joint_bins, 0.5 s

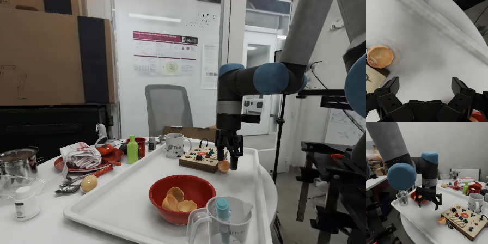R joints -214 -69 145 -161 -85 -250, 358 -53 79, -2 12 -99, -58 80 11, 85. Camera 275 488 307, 39 -90 -18, -92 -40 1

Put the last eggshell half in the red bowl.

129 137 125 93 99 181 254
